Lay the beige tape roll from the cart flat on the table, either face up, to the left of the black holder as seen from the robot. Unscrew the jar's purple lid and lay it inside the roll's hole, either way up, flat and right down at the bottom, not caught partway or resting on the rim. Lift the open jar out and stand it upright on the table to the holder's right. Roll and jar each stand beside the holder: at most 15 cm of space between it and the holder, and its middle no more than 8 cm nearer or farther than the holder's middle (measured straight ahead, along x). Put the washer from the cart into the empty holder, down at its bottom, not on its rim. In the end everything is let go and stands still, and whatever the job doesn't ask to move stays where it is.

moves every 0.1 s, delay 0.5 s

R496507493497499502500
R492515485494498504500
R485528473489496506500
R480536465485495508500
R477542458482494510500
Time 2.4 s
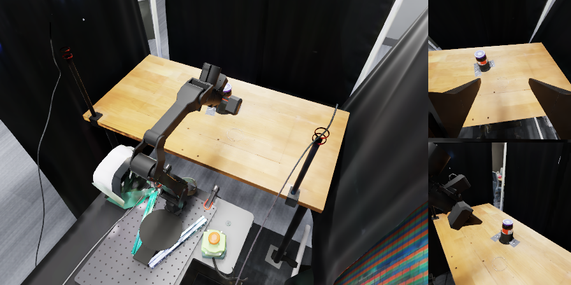C550 R506680458541565564585499447086

R476543455481494511500
R475544454481494511500
R475544455482494511500
R476544456482494511500
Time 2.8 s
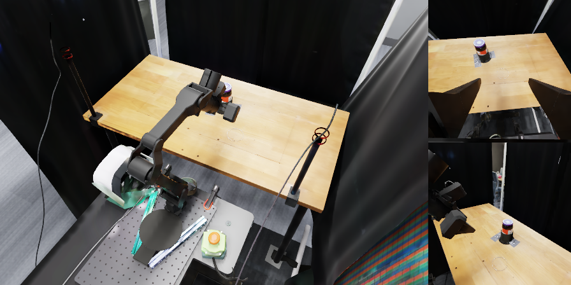C550 R500690449533576556587499450086

R476543456482494510500
R478540461486495508500
R481539465490496506500
R484537472495498503500
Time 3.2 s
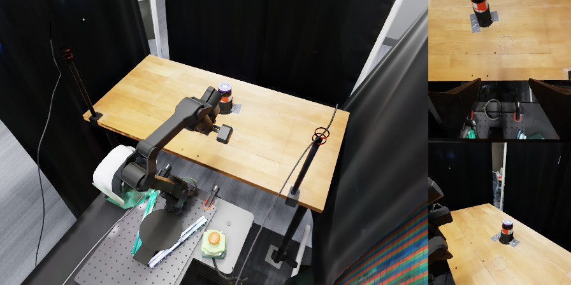C550 R490707430516592536591501458086

R486535476498499501500
R490527482
R493520487
R497509494
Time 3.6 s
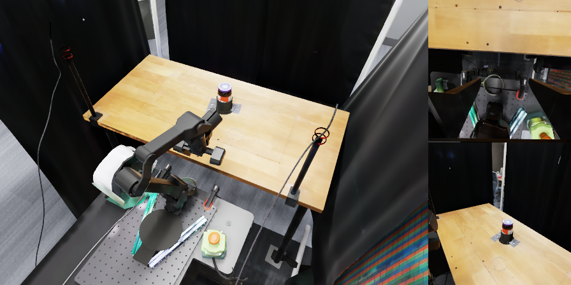C550 R481724414502599517593505464086

R499503499
hold
hold
hold
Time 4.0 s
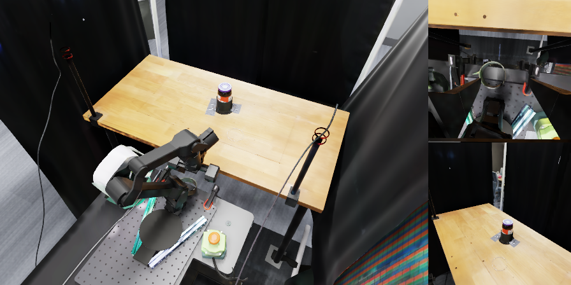C550 R476735406501599515594505465086

hold
R501503501500500500492
R501506501499500500492
R502511501499500501481
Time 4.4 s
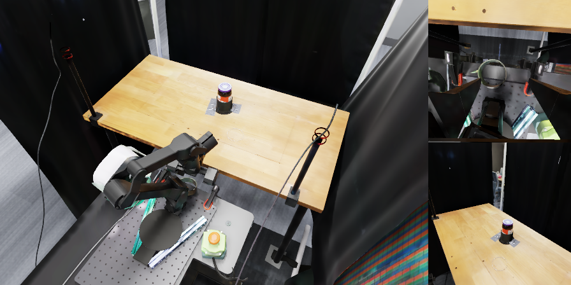C550 R476736405501599515594505465086

R503514502499500501487
R503516502499501500476
R503516502499500500491
R502517502499500501476
R502518501499500501493
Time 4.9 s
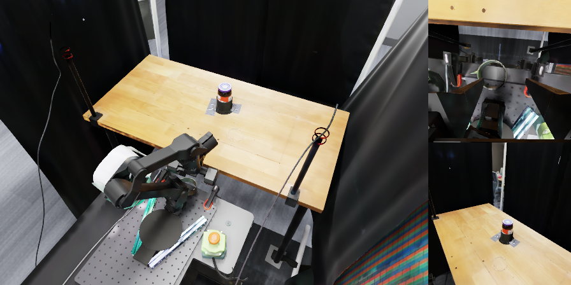C550 R476738406500599515594505465069

R500519499499500500486
R499519497
R498517496500500500492
R498516496
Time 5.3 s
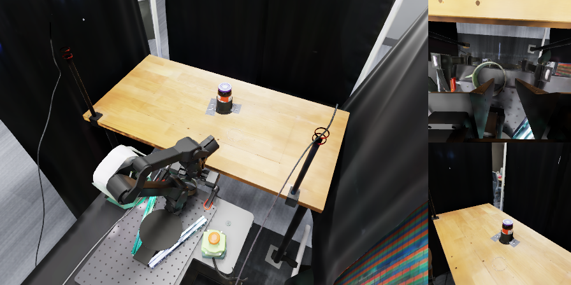C550 R478744407500599514593505465038

R499509498500500500476
R500503499500500500480
R500500500500500500493
hold
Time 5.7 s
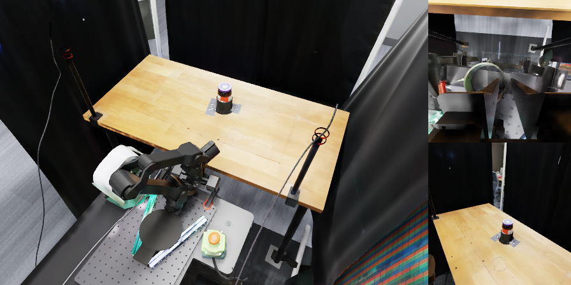C550 R477752406500599513593505464024

hold
hold
hold
hold
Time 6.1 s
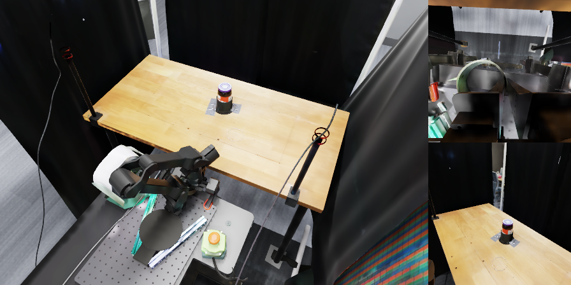C550 R477754405500599513593505464002

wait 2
R501485501
R502471503
R502461504
R502458504
R501474502
R500492500
hold
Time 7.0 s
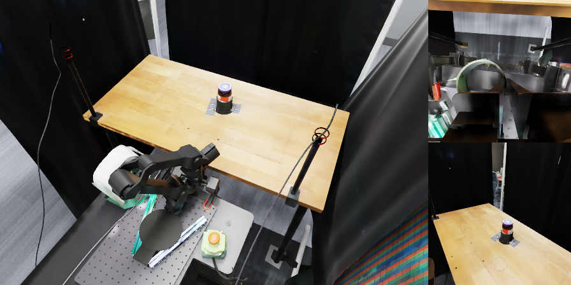C550 R477749406499599513593505465002

hold
hold
R500499512501500500497
R499498524502499499497
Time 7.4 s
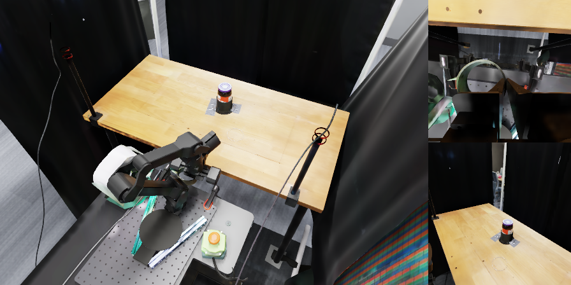C550 R478738407500599513593505465002

R497495544504499498497
R496493557506500497497
R495492568507500497497
R495493572507500497497
R495493575507499496497
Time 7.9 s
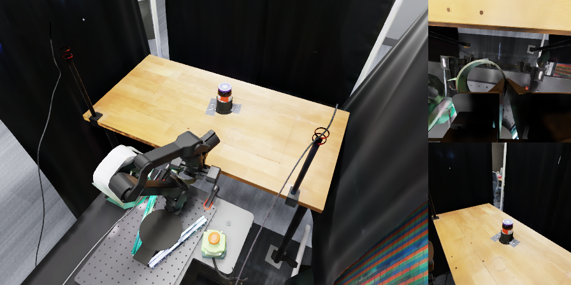C550 R478738411500599514594505465002

R495493574507500496497
R495492574507500496497
R494492575508499497497
R494492575508499497497
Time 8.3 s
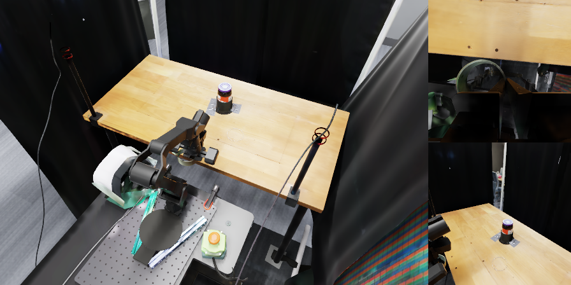C550 R476735437504597522594504467002

R495492574507499497497
R495493573507499496497
R495494572507499496497
R496500568506500497497
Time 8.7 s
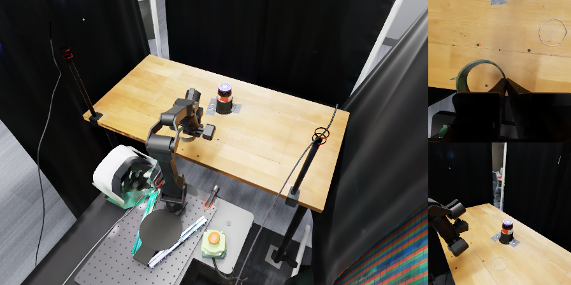C550 R475733467509594532595502468002

R497504565505500498497
R499513557503500499497
R501518551502500499497
R502525545
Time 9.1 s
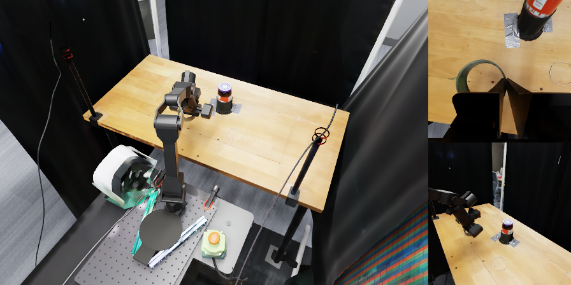C550 R473731496513590541595500469002

R503527542
R503527532
R502524525
R500518513
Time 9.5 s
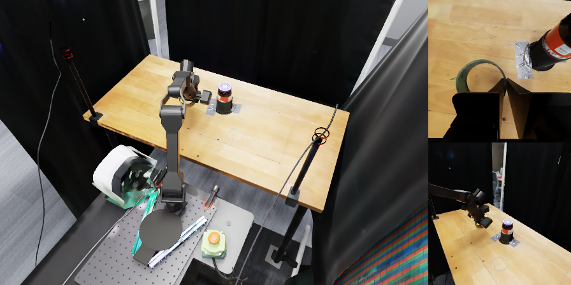C550 R472737520515588545595499469002

R500513504
R500508499
R500503500
hold
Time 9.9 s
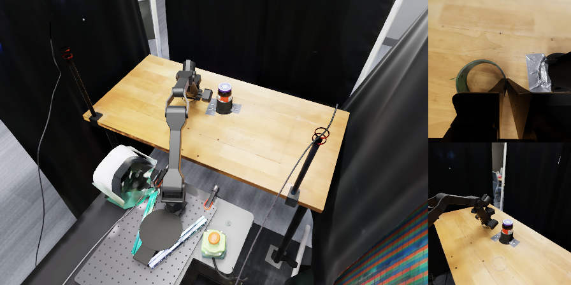C550 R473748533516588545595499469002

hold
R500501500500500500521
R500500500500500500521
R500500499500500500518
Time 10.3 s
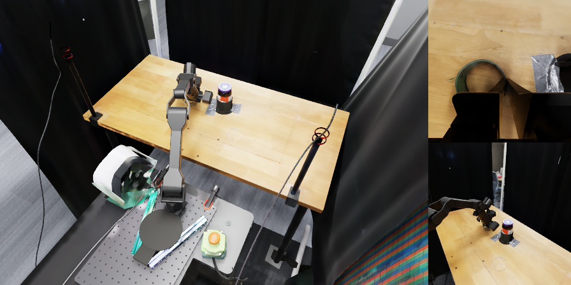C550 R474751534516588545595499469002

hold
hold
hold
hold
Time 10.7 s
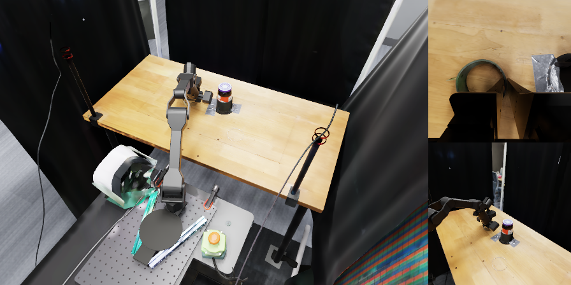C550 R474751534516588545595499469026

hold
hold
hold
hold
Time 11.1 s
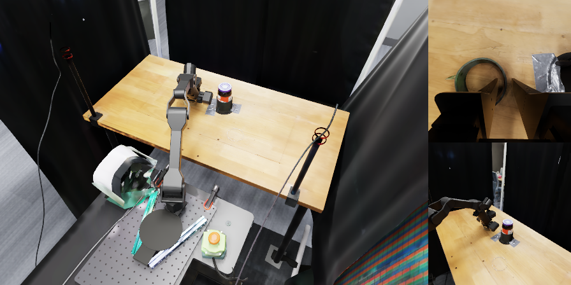C550 R474751534516588545595499469024

R498492495
R497483491
R496468485501502499505
R496457481502504499505
R498448480504510498518
R501442482505514497515
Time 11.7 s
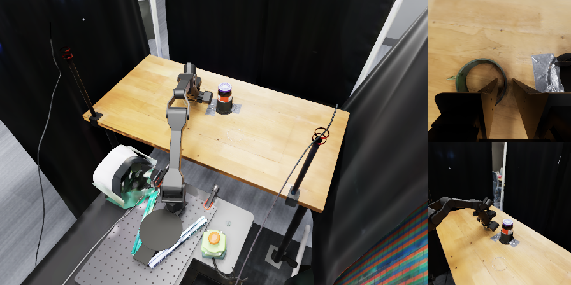C550 R474750533516588545595499469024

R511443482506518496523
R519447483506519495514
R536462486507519495520
R547475489506518496510
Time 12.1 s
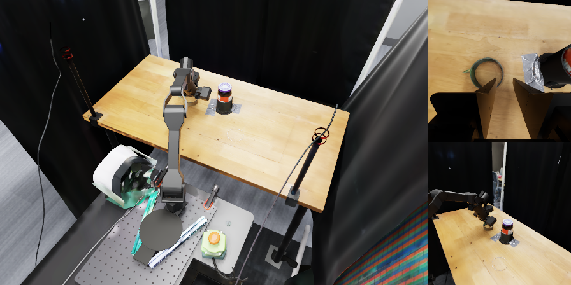C550 R472734527520586546593498464037

R551489492505516496515
R549494494505514496507
R537497496504509498508
R526498497503506500500
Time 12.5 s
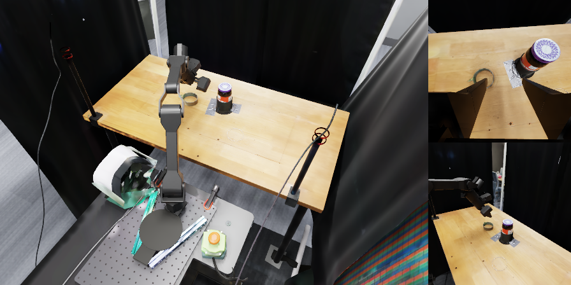C550 R479713521538580547581496441067

R512498499
R502500500
hold
hold
